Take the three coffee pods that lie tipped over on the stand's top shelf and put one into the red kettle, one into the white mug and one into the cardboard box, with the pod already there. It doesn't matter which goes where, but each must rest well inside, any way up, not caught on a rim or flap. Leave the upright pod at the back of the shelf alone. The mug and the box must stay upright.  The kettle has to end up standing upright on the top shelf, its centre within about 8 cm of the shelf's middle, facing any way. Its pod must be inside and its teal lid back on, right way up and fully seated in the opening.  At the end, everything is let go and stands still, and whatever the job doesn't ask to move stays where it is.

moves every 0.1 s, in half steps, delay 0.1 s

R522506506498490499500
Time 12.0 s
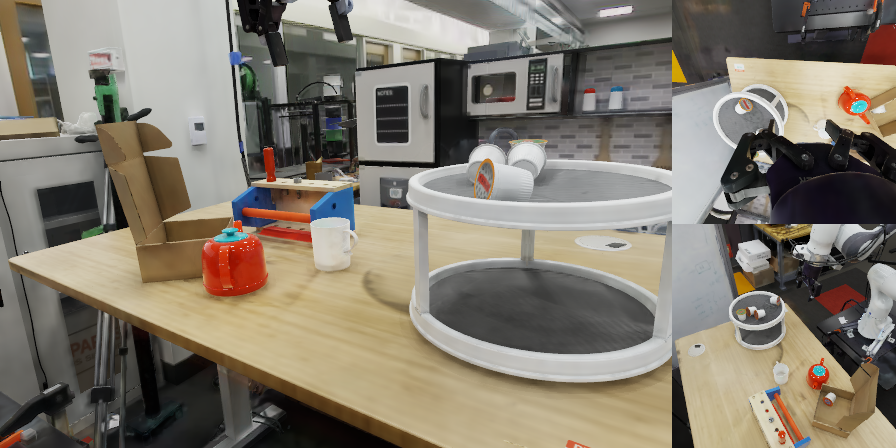C515 R495484381519598499418517555088e398404296

R543512512496478498500
R569522517492452498480
R591530523490432498480
R604536527486418496483
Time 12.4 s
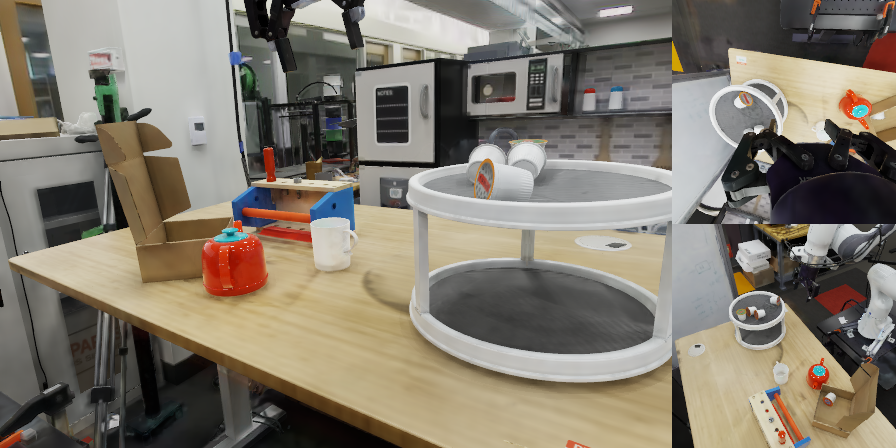C515 R500486382520598500411518543081e401403298

R610538530485410495493
R612538531483408494500
R613536533481406493500
R610536534482406491500
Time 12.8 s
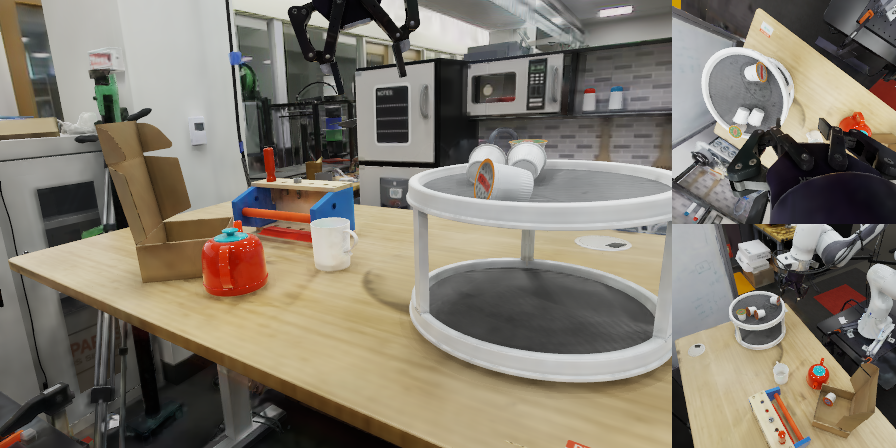C515 R513493385521598502402521500069e411402306

R609536536484406492500
R608536538484406492500
R608536538484406492500
R608534538484406492500
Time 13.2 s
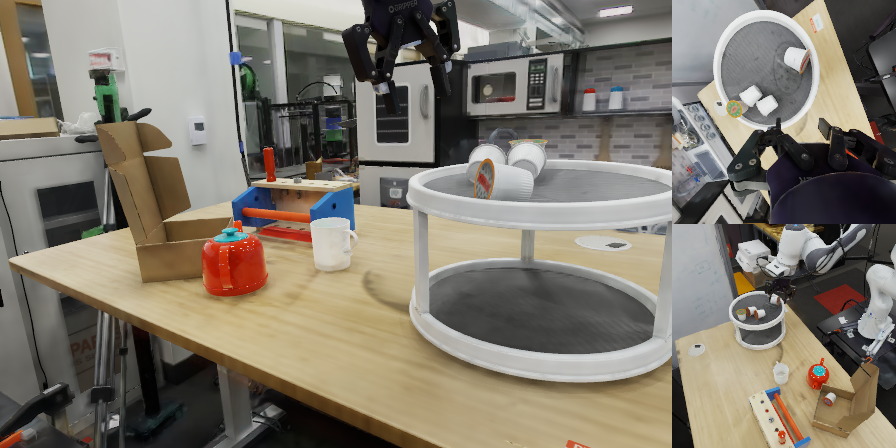C515 R529500389523597504418522447069e421403318

R608532538484408492500
R593534533486424493500
R579536529490440493500
R556526522494464495500
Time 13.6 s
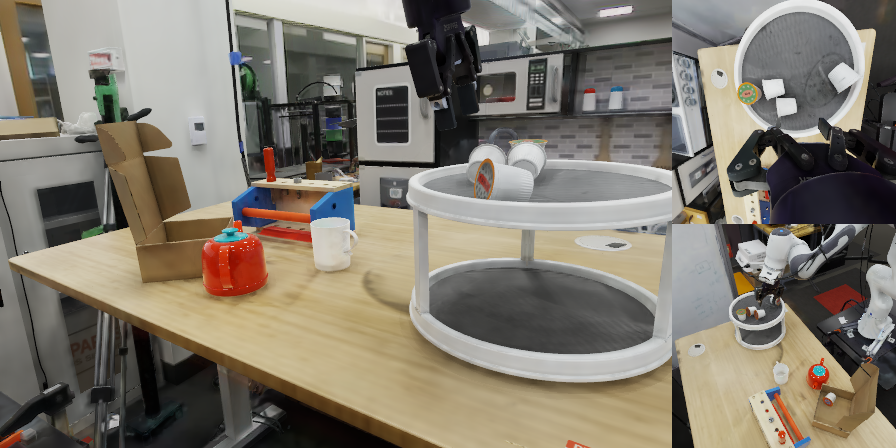C515 R540505392523597506443518420069e428405327

R537512515497480496500
R524500509501490498500
R516492508504494497500
R514490504504496497500
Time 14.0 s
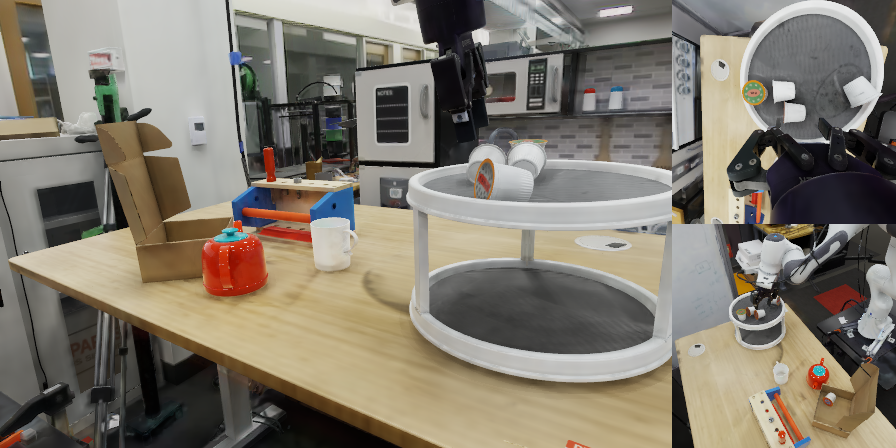C515 R544508394524597505453516413069e432407332

R512492503
R508494502
R505498503
hold
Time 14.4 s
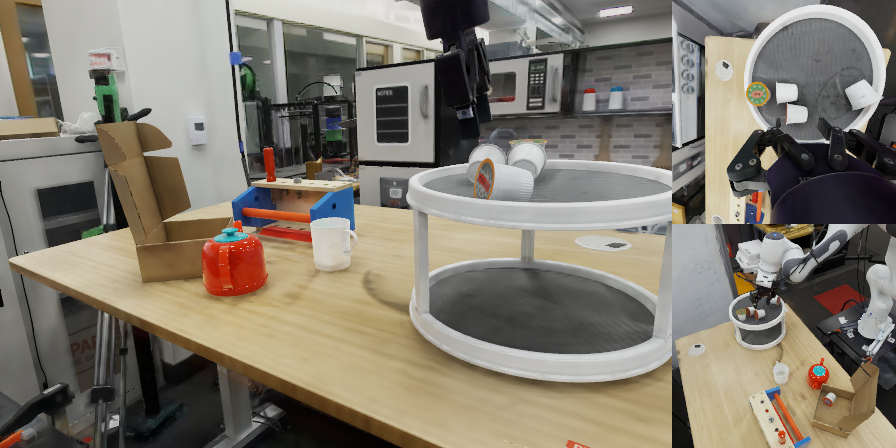C515 R545507394525597507454518413069e432407332

hold
hold
hold
R505520503500504500500
R511536505500510500500
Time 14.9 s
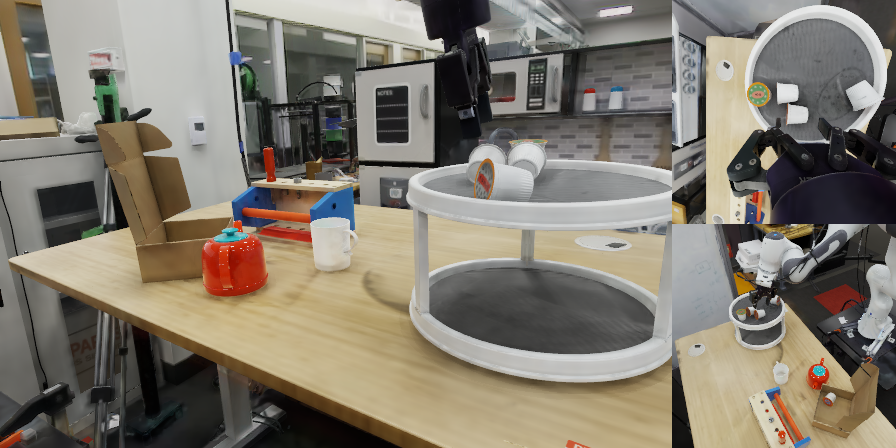C515 R545507394525597507454518413069e432408332

R513554506499510502500
R515564505499510502500
R514558504500508500500
R511548505
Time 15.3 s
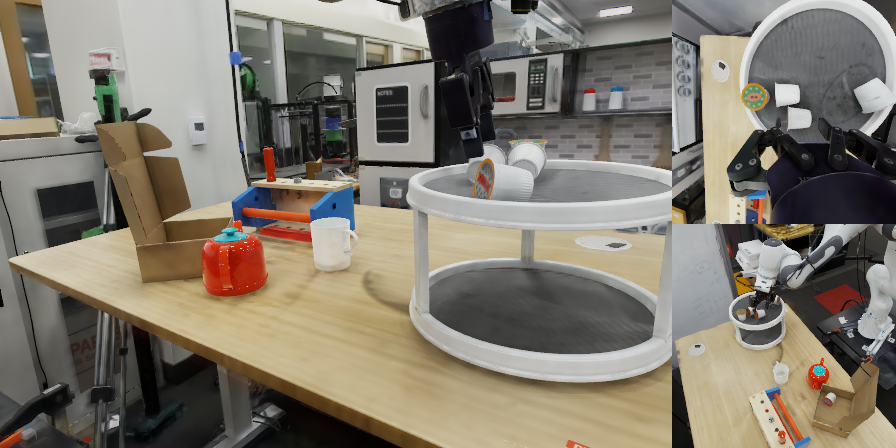C515 R547516395524597506451518414069e435410336

R505528504
R500512504
R498500504
R496496503
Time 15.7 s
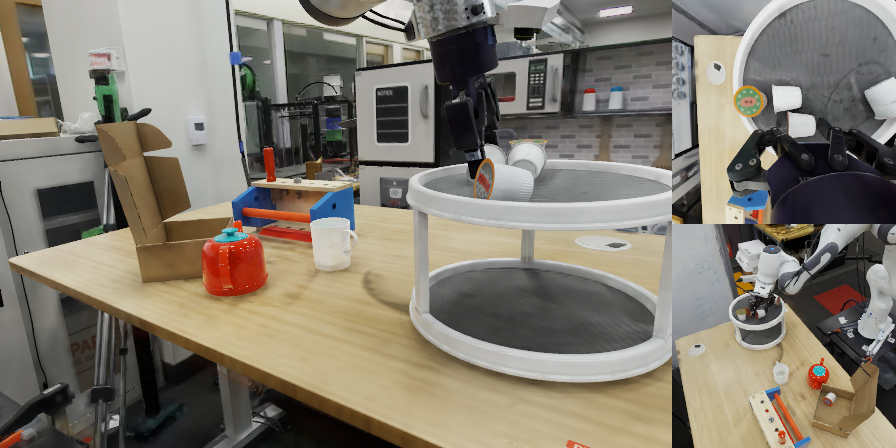C515 R548520395525597506451518415069e437411339

R496496503
R496496503
R496496505502502501460
R495498502502502501460
R495498502502502501460
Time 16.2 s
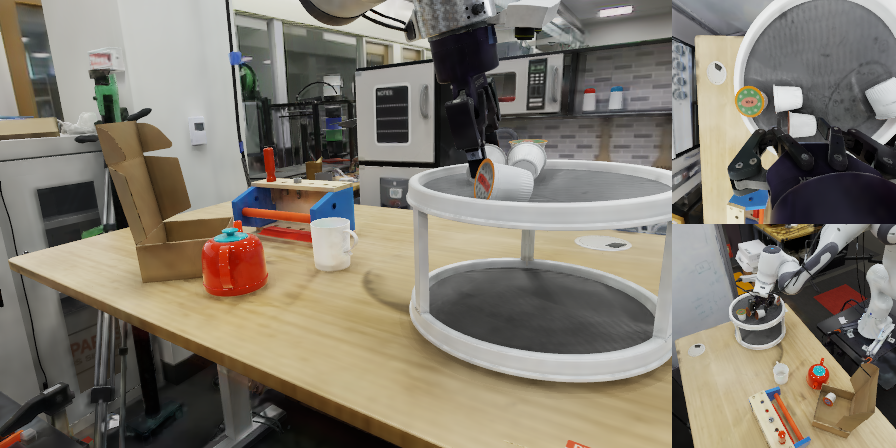C515 R549520395525597506451518415061e437411338

R496498500500502500460
R496498498500502500460
R495498497499500502460
R495498496499500502460
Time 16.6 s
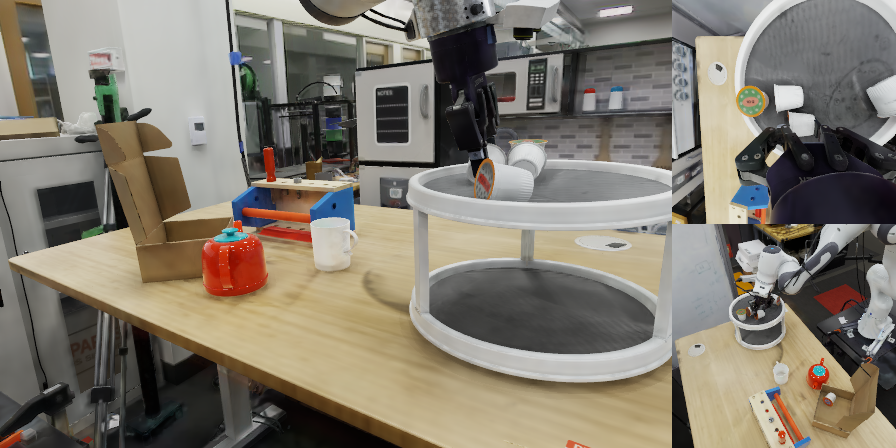C515 R549519396525597506450519416042e437411338

R495498496499500502460
R495498496
R495498497
R495500497
R495500497
R495500497
R496500498
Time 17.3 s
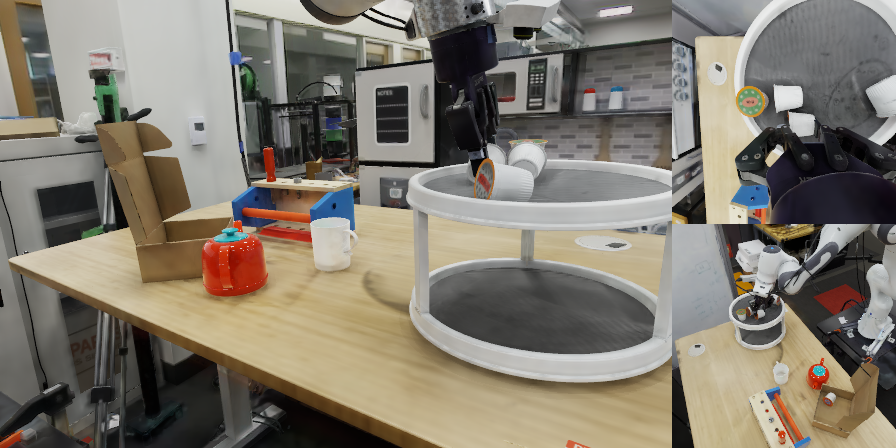C515 R548519395525597506450518416042e437411338

hold
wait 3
R500482500
R500464500
R483452508500498500490
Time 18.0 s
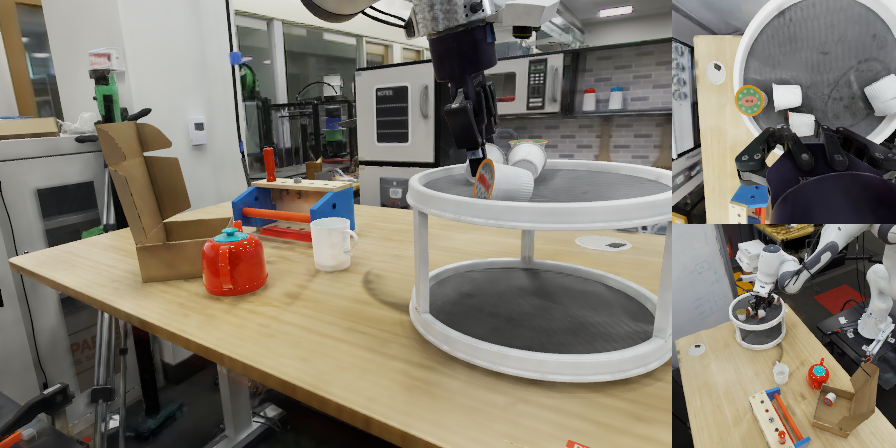C515 R548519395524597506449518416042e436411338

R468446516501498503490
R428452539503496508490
R394460556503496512490
R363480570504496515490
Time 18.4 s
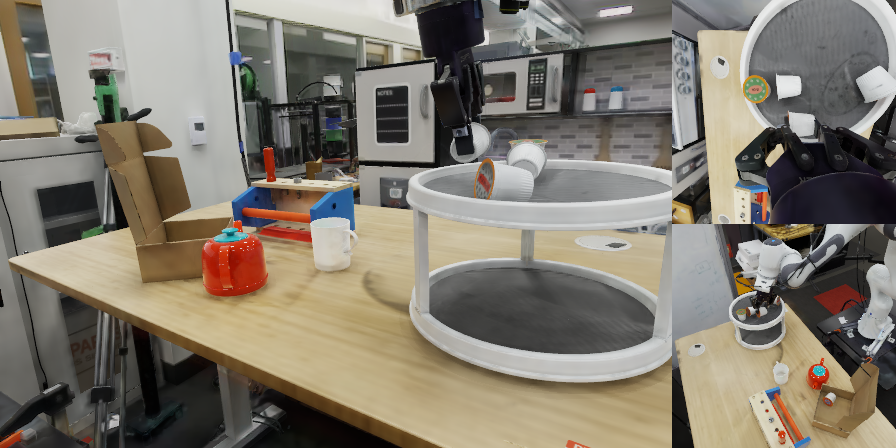C515 R542512399521598508450518415042e433408334

R345496575503494517490
R341518575502494519490
R343534574502494519490
R348548574502496519490
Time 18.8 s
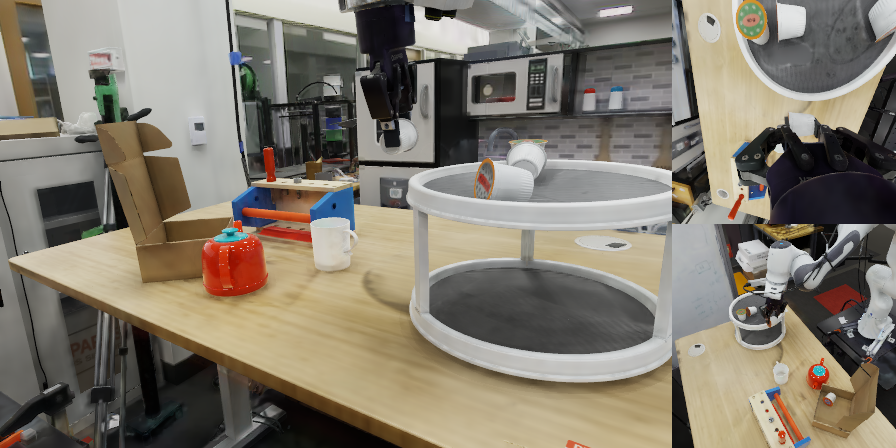C515 R519510411511599510452514413042e427406331

R349556577504496520490
R350554578506496520490
R351552580507496519490
R354548584507498519490
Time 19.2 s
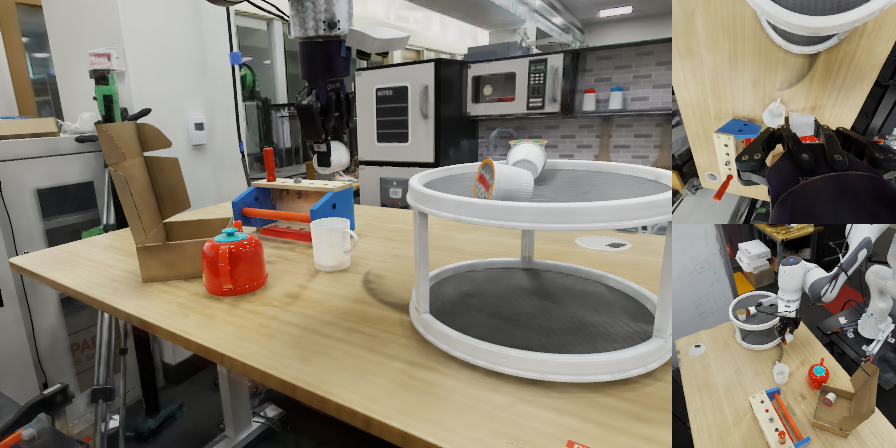C515 R491519424498599511455509411042e423405332

R357548587508498517490
R361552589508498517490
R365558593508498515490
R369564595508498515490
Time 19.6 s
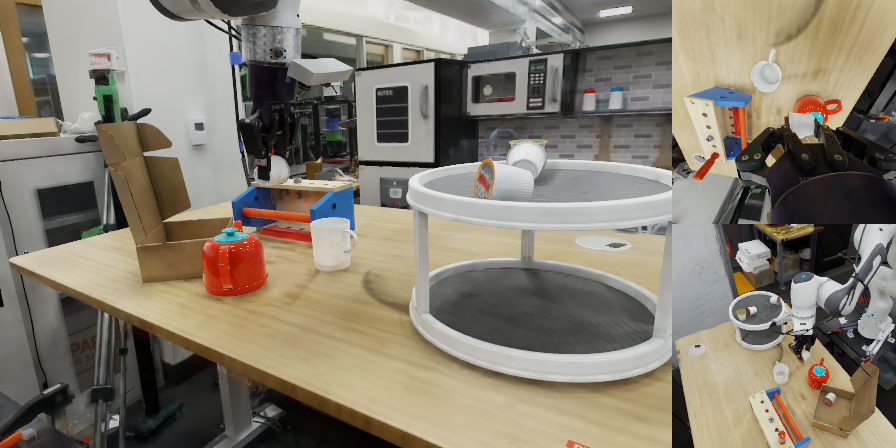C515 R466524436487598513457506410042e421406336

R370566598508498515490
R371566600508498515490
R370564602508498515490
R375562605508498515490
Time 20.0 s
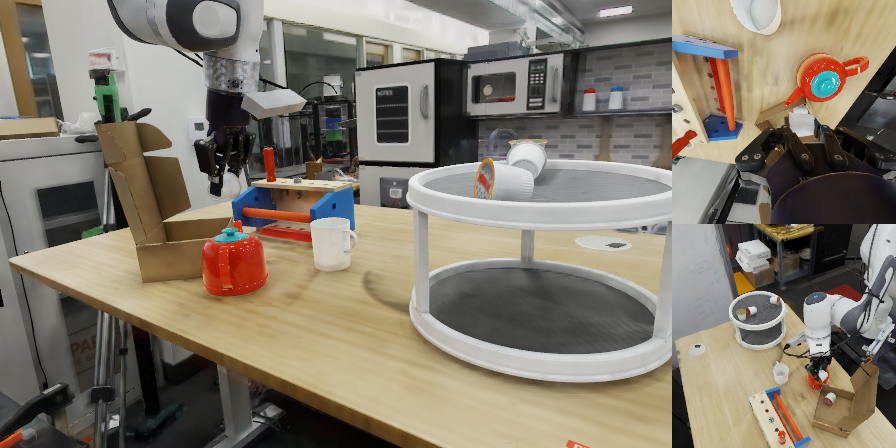C515 R442531447477596515460504408042e419408343

R379560606508498515490
R410560592507500512490
R439560577507502508490
R478548556505504504490
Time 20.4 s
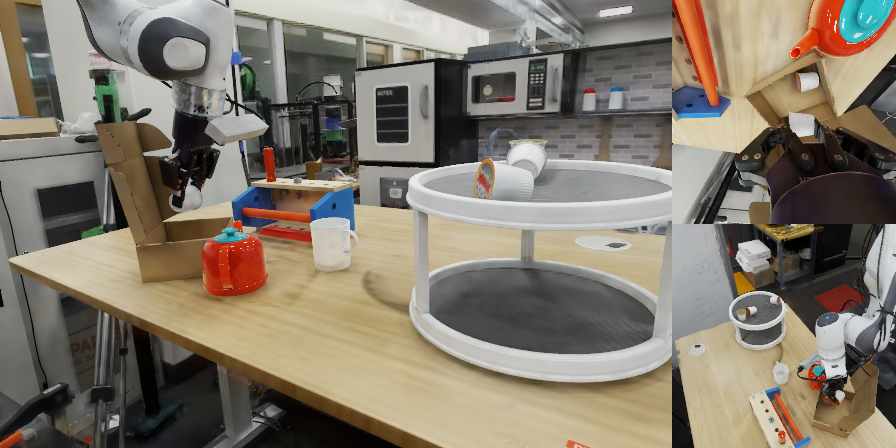C515 R423538458469594516462503407042e418412350

R501536540504504500490
R511524532504504500490
R513516528505504498490
R512514526505502498490
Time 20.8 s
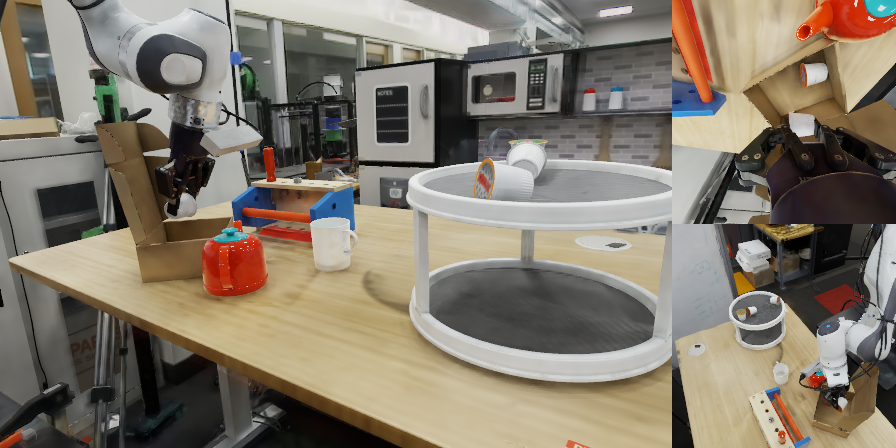C515 R422540460468594516462503408042e419414354

R512516526
R510516520
R507514514
R505510509
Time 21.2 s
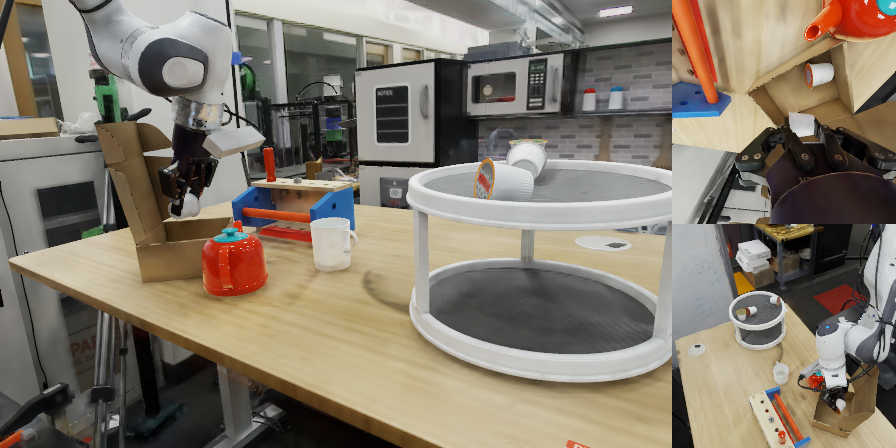C515 R423541462469593518461505408042e419414355

R503502504
hold
R499496497
R499496497
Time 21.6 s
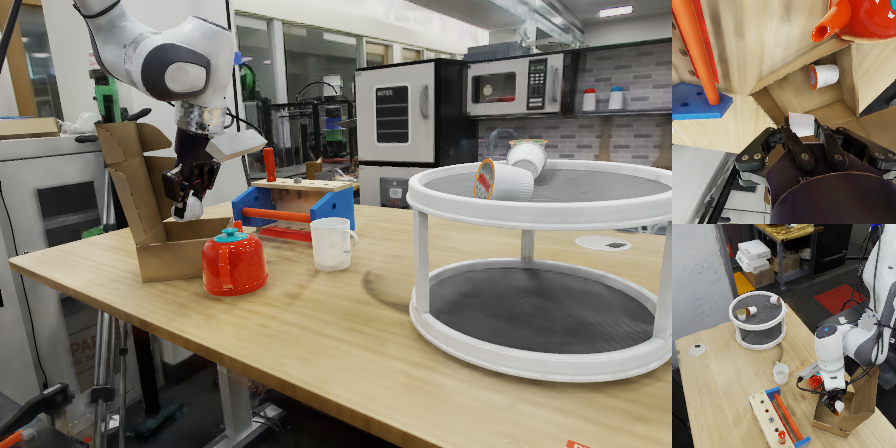C515 R424543463469593518461505408042e419416357

R500496496
R500496496
R500496496
R498496495
R498496495
R498496495
R499522497
R499548497
R499578497
R500604500
R498606504
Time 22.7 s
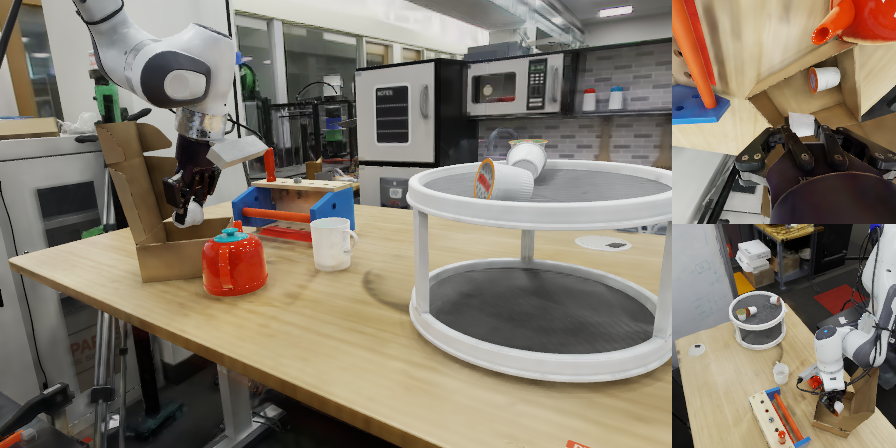C515 R424547462469593518461506408042e419417359

R497596505
R498564510
R500534513
R501514516
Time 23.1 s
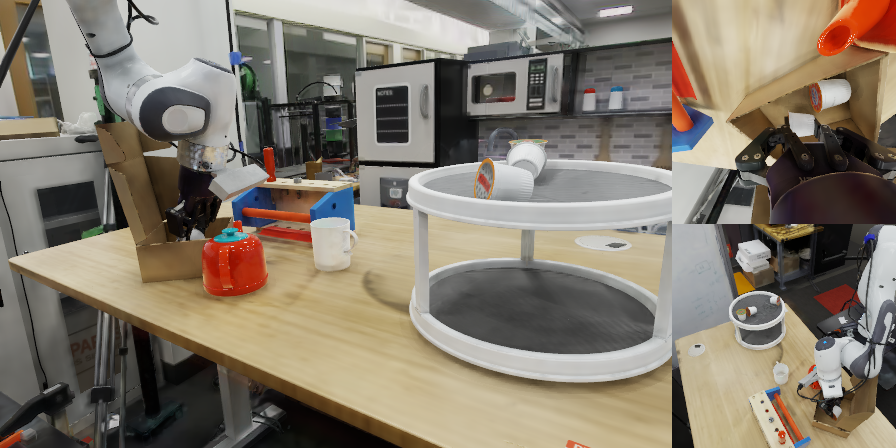C515 R423560461470594517462505408042e421422364

R501506516
R500506513503502504516
R499508511501500503516
R500508509501500503516
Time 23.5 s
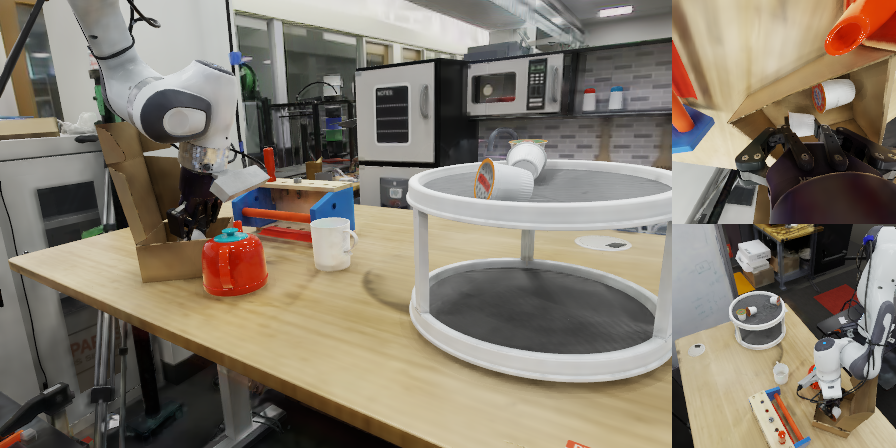C515 R423560462470594518461505408045e421422365

R501508507499500502510
R500508504
R499504502
hold
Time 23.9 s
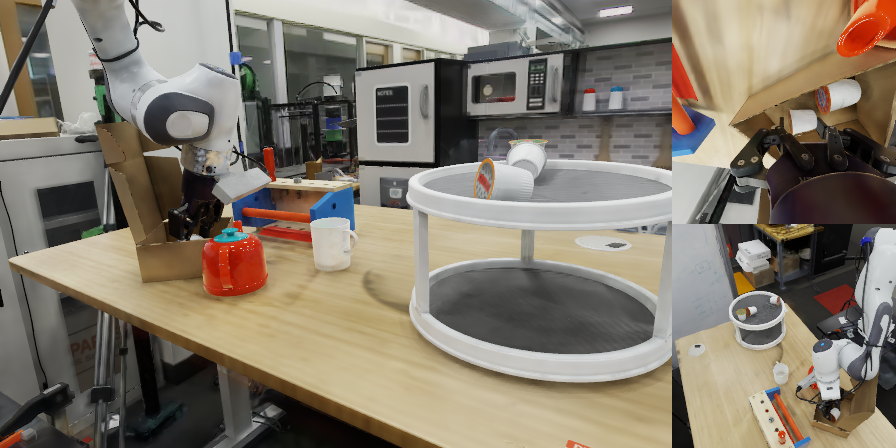C515 R424561463469593518461505408058e422423366

hold
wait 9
R503480495
R505464494
R515434487498502499511
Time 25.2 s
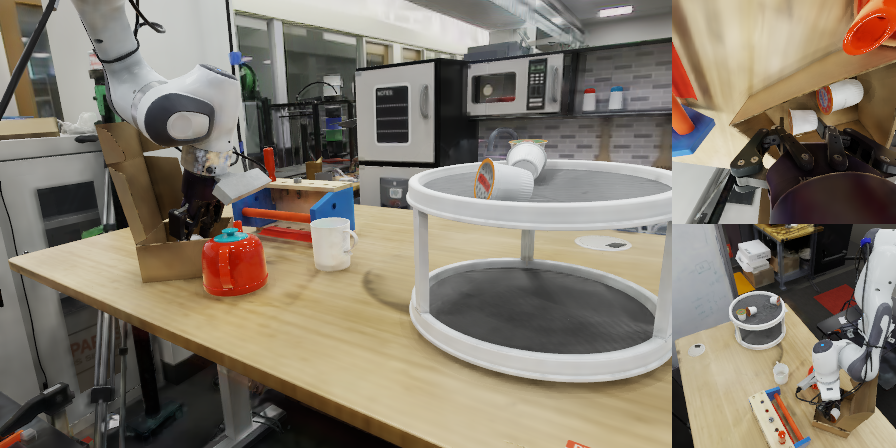C515 R424561464469593518462505408058e422423366

R523408480497506501511
R545394466493514501509
R562392449488520501500
R591404428483534499500
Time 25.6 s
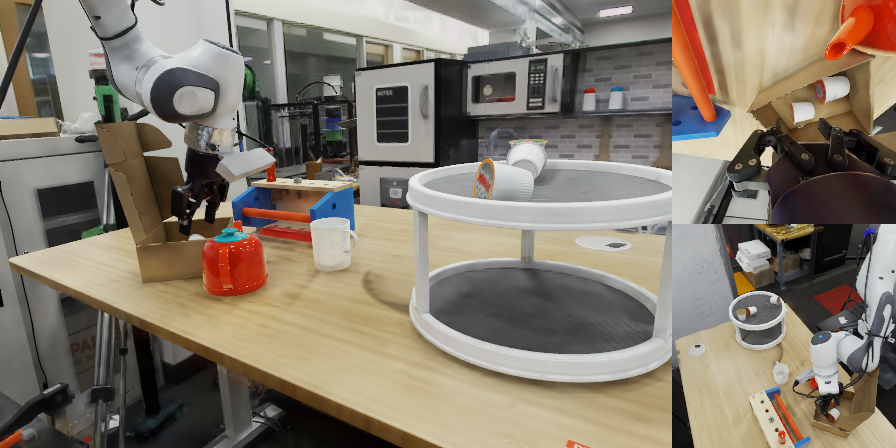C515 R429547463470594518458504409069e422418359

R612418413478542499500
R628432408476550500500
R637440408476552500500
R640444414476552500500
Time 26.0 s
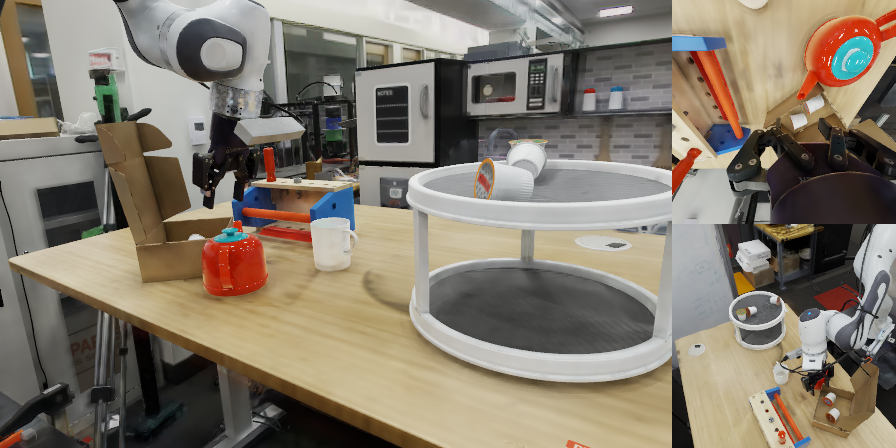C515 R450536452475596514439496421069e423412350

R640446420478552499500
R640444429478552499500
R640444433478550499500
R643444437479552497500
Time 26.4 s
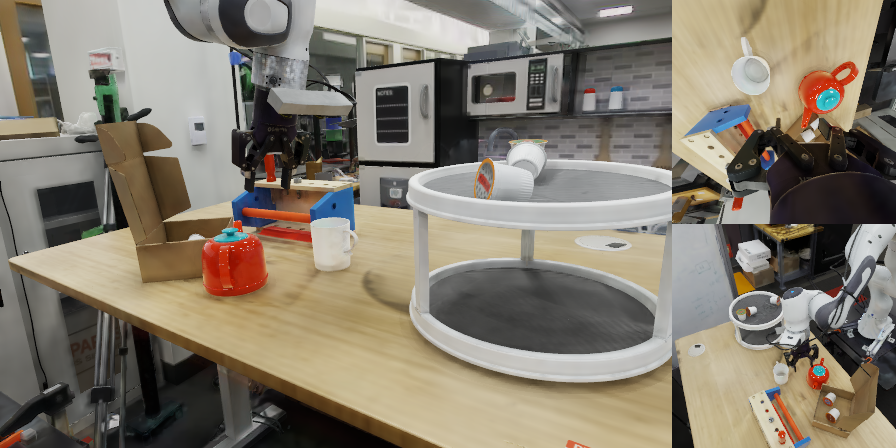C515 R470530441479597510422490438069e426410345

R644446440481552498500
R644448440482552496500
R645450440482552496500
R648452444480554495500
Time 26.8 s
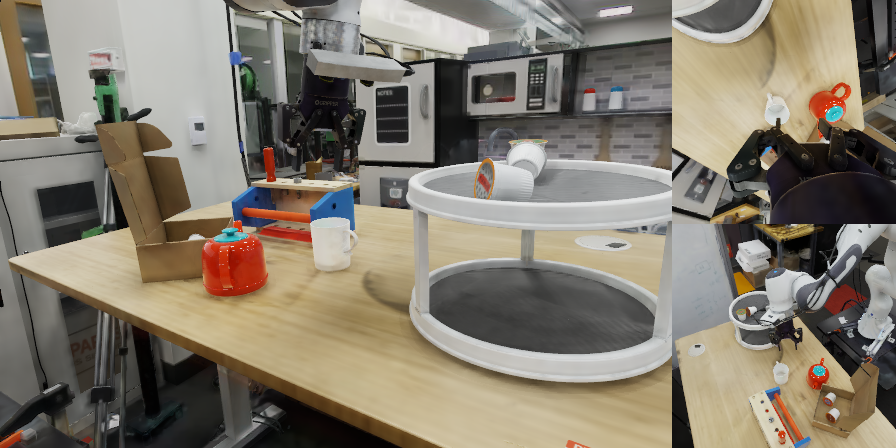C515 R493521430484598506409488461069e430410343

R651454448480554495500
R656456452481552493500
R656456455482552491500
R658460455482552491500
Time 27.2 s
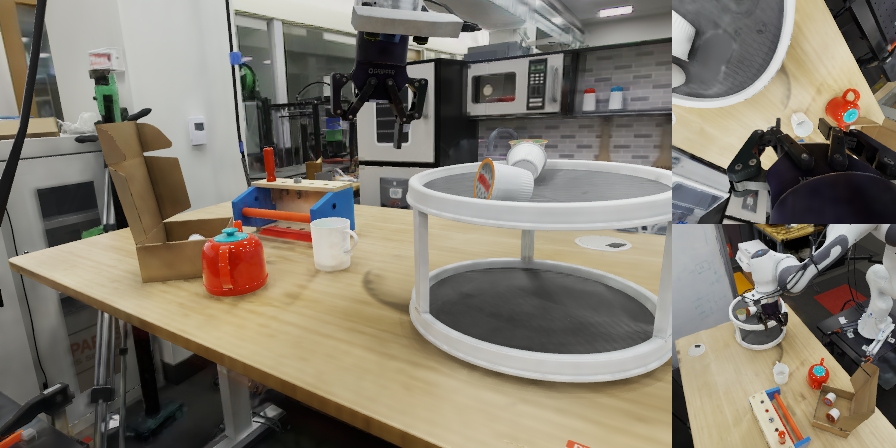C515 R516512419488599502401489488069e435412343

R659462454482552491500
R661470450484554492500
R664476447484554492500
R657490448484552492500
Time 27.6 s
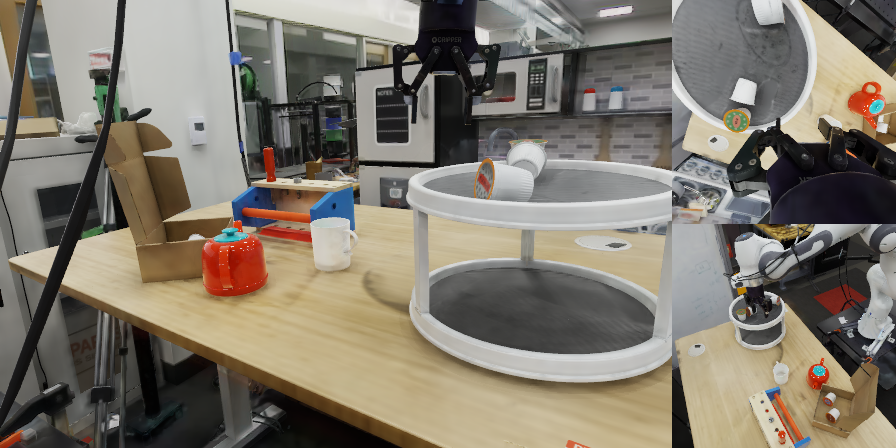C515 R539505408493600498402493516069e443417346

R648500453486548493500
R612518473489536495500
R582532490493526497500
R544530510496516498500
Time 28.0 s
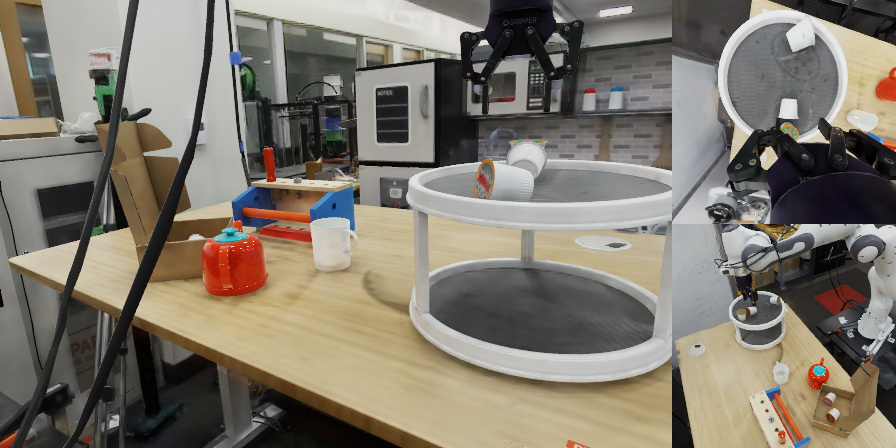C515 R561504396496600492408500540069e454426350

R521520521500510500500
R509510524
R503502521
R500502518
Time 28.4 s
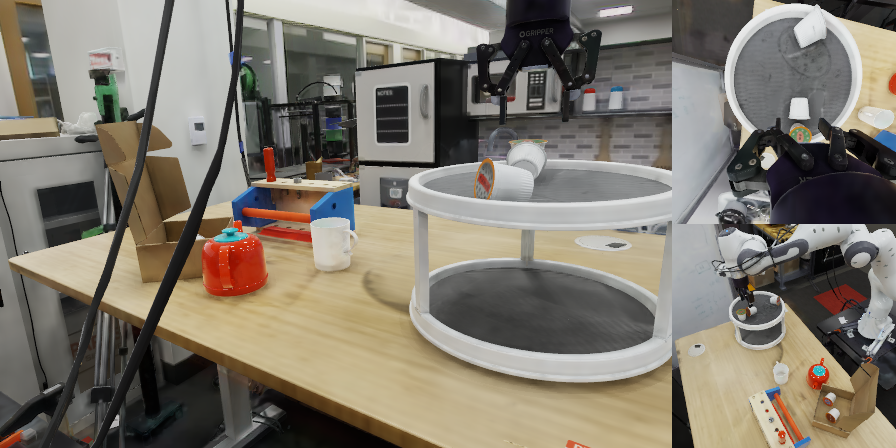C515 R564507397497600491409501542069e457430351

R499504517
R500506513
R502506510
R502504505
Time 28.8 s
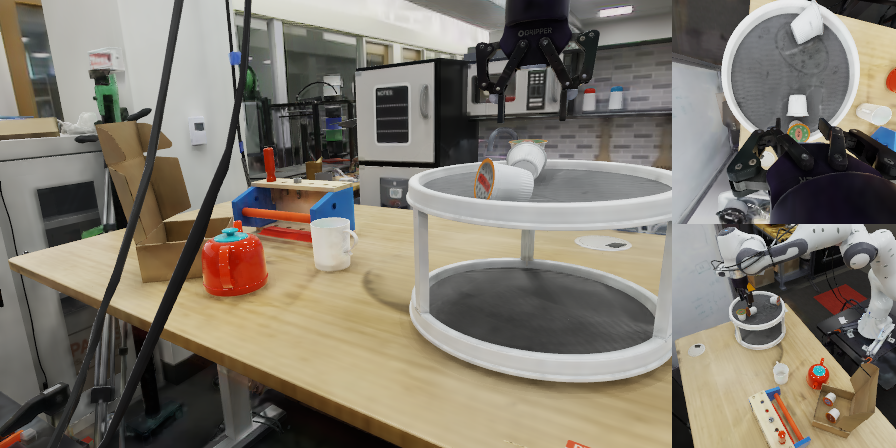C515 R564507398496600492410500544069e457431351

hold
hold
hold
hold
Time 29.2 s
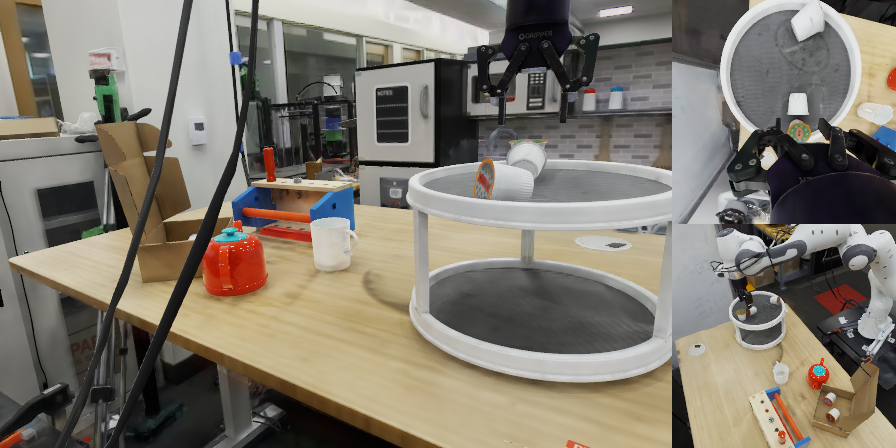C515 R564507399496600492410500544069e458432352

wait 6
R495518497
R491538496
R489558495
R493570497
R498564499
